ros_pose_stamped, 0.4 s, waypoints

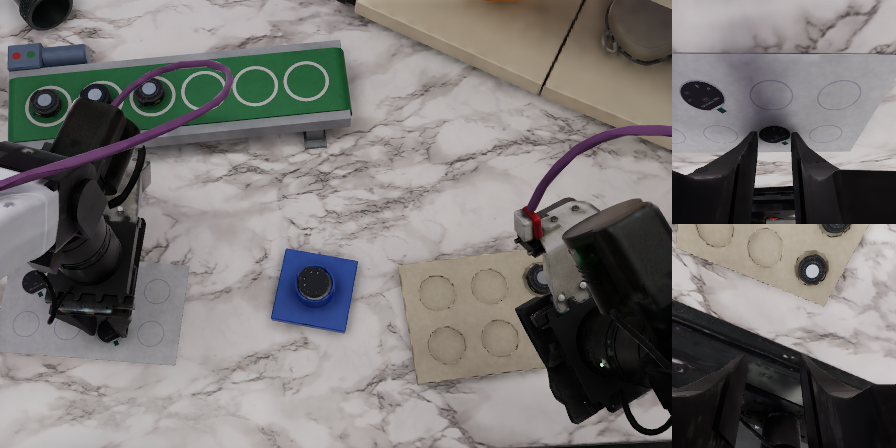R 172 -196 117, 28 17 -95, 52 -86 0, 43. L 231 240 14, -1 -1 -100, -4 -100 1, 23. Camera 23 18 853, 35 0 -94, 3 -100 1
right_pose: {position: {x: 0.1717, y: -0.1963, z: 0.1168}, orientation: {x: -0.950, y: -0.265, z: -0.158, w: 0.044}}
right_gripper: {position: 0.0429}
left_pose: {position: {x: 0.2308, y: 0.2395, z: 0.0138}, orientation: {x: 1.000, y: -0.018, z: -0.005, w: 0.004}}
left_gripper: {position: 0.0233}

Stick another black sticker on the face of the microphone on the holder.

right_pose: {position: {x: 0.1717, y: -0.1963, z: 0.1168}, orientation: {x: -0.951, y: -0.264, z: -0.157, w: 0.044}}
right_gripper: {position: 0.0436}
left_pose: {position: {x: 0.2370, y: 0.2183, z: 0.0638}, orientation: {x: 0.998, y: -0.068, z: -0.003, w: 0.002}}
left_gripper: {position: 0.0130}
